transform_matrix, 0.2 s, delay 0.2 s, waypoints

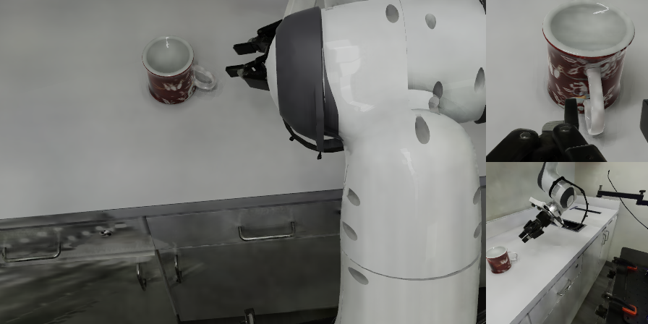R 641 22 116, 40 77 -50, 89 -46 -1, 46. Camera -46 164 1058, 46 -10 -88, -22 -98 0
matrix: 0.236 0.886 0.400 0.641 0.438 -0.464 0.770 0.022 0.868 -0.007 -0.497 0.116; gripper: 0.046

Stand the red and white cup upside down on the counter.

done
